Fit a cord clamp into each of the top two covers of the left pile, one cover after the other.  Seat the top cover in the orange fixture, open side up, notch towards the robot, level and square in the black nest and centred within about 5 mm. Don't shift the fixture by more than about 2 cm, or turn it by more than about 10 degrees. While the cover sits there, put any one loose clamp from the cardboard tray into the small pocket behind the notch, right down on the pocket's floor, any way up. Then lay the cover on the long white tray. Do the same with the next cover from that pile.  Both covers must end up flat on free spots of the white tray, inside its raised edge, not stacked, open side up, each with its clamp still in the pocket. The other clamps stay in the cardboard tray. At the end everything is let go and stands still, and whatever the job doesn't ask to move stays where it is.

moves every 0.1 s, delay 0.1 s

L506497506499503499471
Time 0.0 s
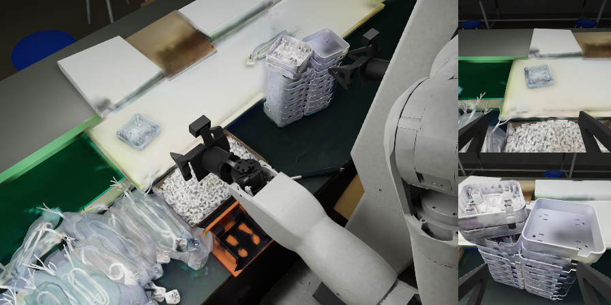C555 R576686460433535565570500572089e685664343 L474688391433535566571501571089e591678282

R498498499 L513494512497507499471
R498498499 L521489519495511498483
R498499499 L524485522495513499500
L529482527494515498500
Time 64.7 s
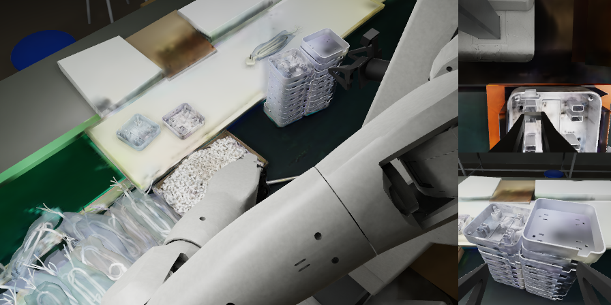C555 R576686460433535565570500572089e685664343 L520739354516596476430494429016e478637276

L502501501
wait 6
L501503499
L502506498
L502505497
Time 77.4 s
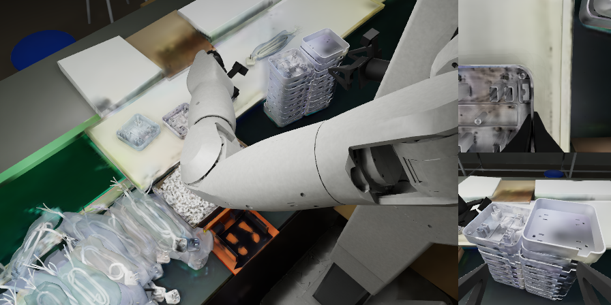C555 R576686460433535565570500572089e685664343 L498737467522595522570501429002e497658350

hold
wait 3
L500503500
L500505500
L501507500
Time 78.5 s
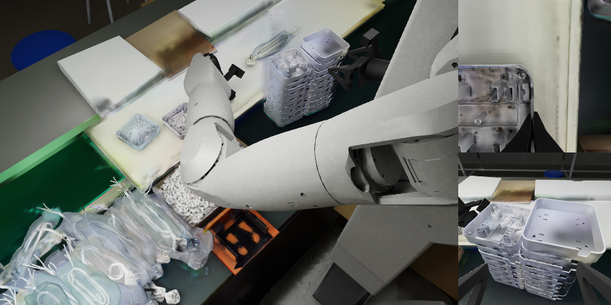C555 R576686460433535565570500572089e685664343 L495739466521595522570501429002e497658350

L505509501
L504509501
L505508501
L505506501
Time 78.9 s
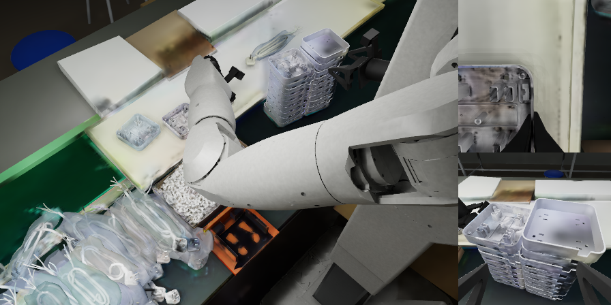C555 R576686460433535565570500572089e685664343 L495741466521595522570501429002e498658351

L505503501
L500500500
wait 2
L503502500
L503502500500500500525
L502501500500500500525
L500501500500500500518
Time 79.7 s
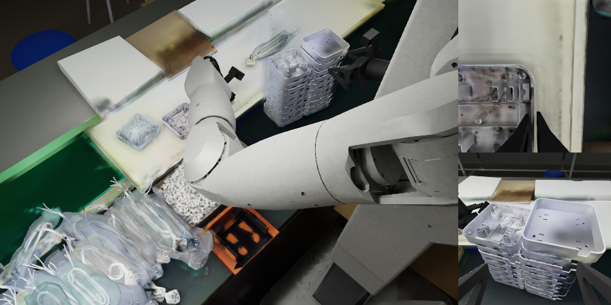C555 R576686460433535565570500572089e685664343 L495741466521595522570501429016e498658351

L500500500
hold
hold
hold
L500492500500500500515
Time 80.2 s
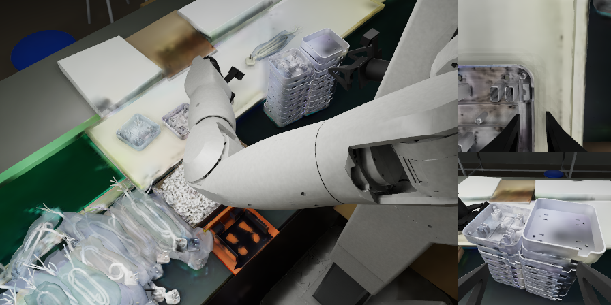C555 R576686460433535565570500572089e685664343 L495742466521595522570501429025e498658351

L500484500500500500515
L500474499500500500509
L495468497
L487463492
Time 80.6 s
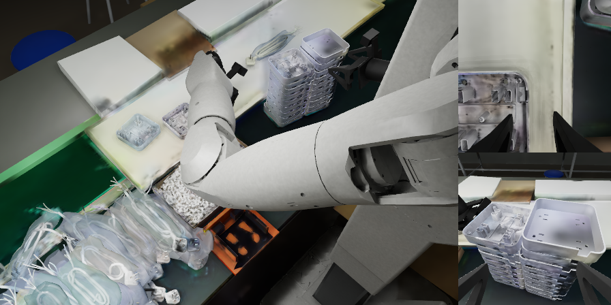C555 R576686460433535565570500572089e685664343 L497736466522595522570500428040e496657349

L482460488
L480464486
L482468487
L487475489
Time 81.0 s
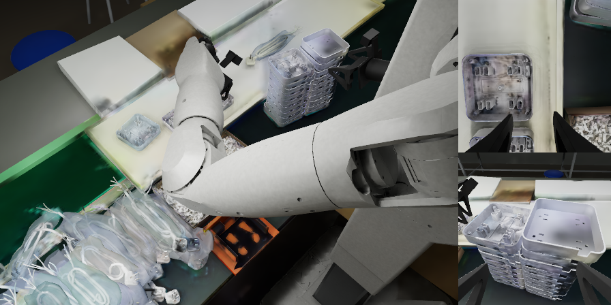C555 R576686460433535565570500572089e685664343 L492721462521595522570501428040e489653343

L490479491
L494488495
L496495497
hold
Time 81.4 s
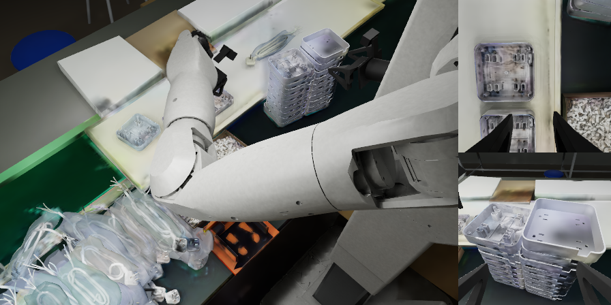C555 R576686460433535565570500572089e685664343 L489715460521595522570502428040e485651340

hold
hold
hold
hold
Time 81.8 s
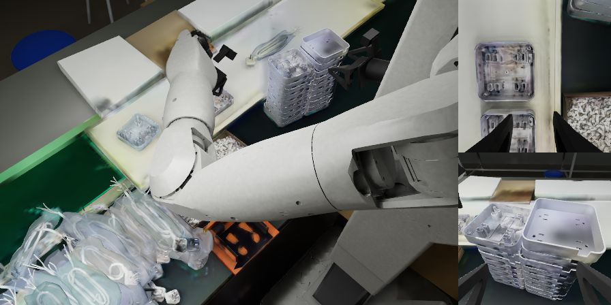C555 R576686460433535565570500572089e685664343 L488715460521595523570501428040e485651340

hold
hold
hold
hold
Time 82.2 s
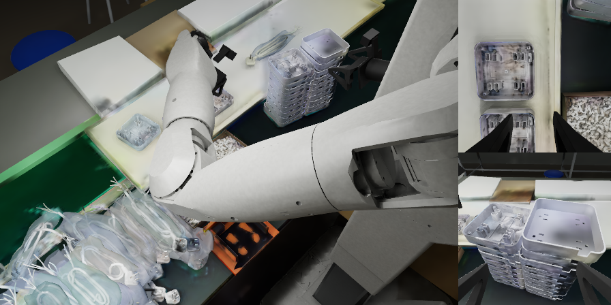C555 R576686460433535565570500572089e685664343 L488715459521595522570501429040e485650340

hold
hold
hold
hold
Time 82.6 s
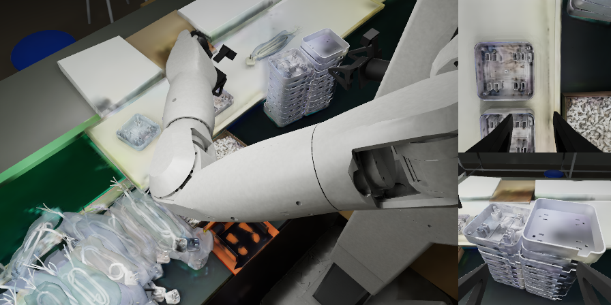C555 R576686460433535565570500572089e685664343 L488715459521595522570501429040e485650340

done
